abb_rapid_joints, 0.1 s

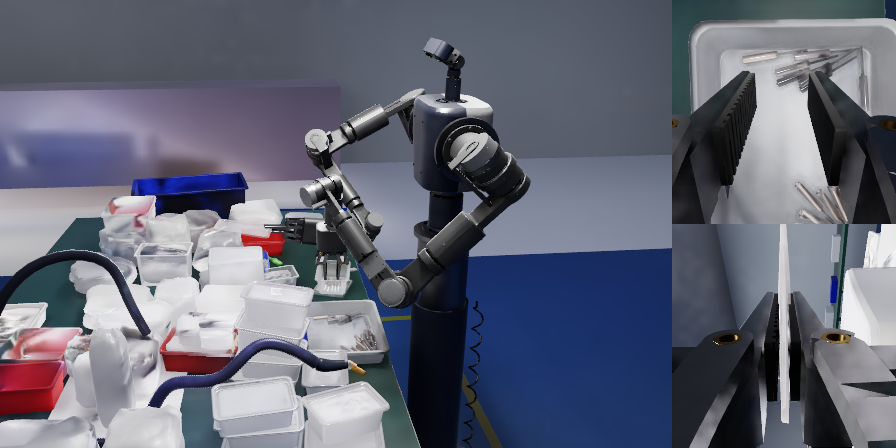R joints -26 99 -46 -93 -27 116 -143, 536 -133 256, 98 14 16, 16 4 -99, 4. L joints 46 93 -53 -95 134 -112 -147, 356 78 182, -1 -37 -93, -100 4 0, 29. Camera 523 1775 962, -10 -93 -34, -99 11 0
T_ROB_R: MoveAbsJ [-26.1,98.6,-46.5,-92.6,-26.9,116.2,-143.0], vmax, fine, tool0;
T_ROB_R: g_MoveTo 3.9;
T_ROB_L: MoveAbsJ [46.0,93.3,-52.6,-95.1,134.4,-112.2,-146.7], vmax, fine, tool0;
T_ROB_L: g_MoveTo 29.1;

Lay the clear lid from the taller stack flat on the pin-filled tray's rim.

T_ROB_R: MoveAbsJ [-26.2,96.3,-56.6,-88.3,-37.0,114.4,-135.7], vmax, fine, tool0;
T_ROB_R: g_MoveTo 0.0;
T_ROB_L: g_MoveTo 31.1;
